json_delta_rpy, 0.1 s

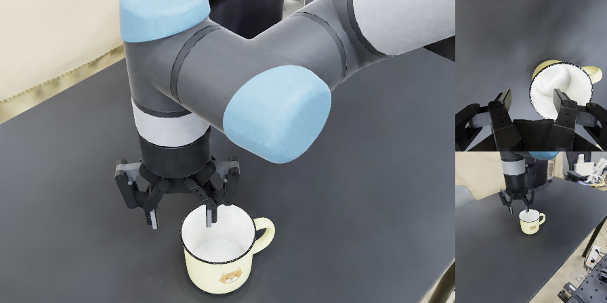R 509 162 114, 0 0 -100, -66 -75 0, 56. Camera 175 400 642, 51 -48 -72, -69 -73 0

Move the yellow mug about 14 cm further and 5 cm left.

{"arm": {"position": {"x": 0.2, "y": 0.0, "z": -6.1}, "rotation": {"roll": 0.0, "pitch": -0.2, "yaw": 0.0}, "grip": 0.41}}
